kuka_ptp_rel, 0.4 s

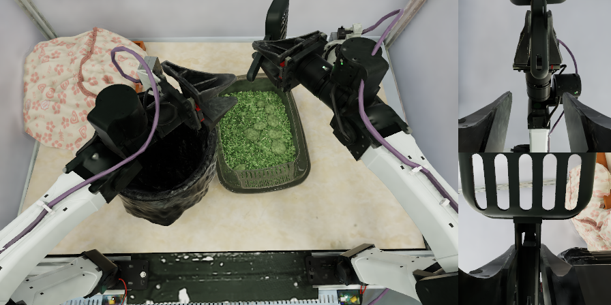R joints 22 82 74 0 -12 87, 410 -70 360, 81 56 -16, -13 -8 -99, 22. L joints -35 74 62 11 14 -98, 317 -5 367, 66 -75 -4, 14 7 99, 55. Camera 39 3 789, 35 -2 -94, -2 -100 1

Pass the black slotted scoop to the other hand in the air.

R: PTP_REL {A1 -0.28, A2 -0.13, A3 0.03, A4 -0.34, A5 -0.43, A6 -0.07}
R: GRIP(0.0)
L: PTP_REL {A1 -2.01, A2 9.54, A3 8.56, A4 0.93, A5 -2.03, A6 -0.06}
L: GRIP(55.9)
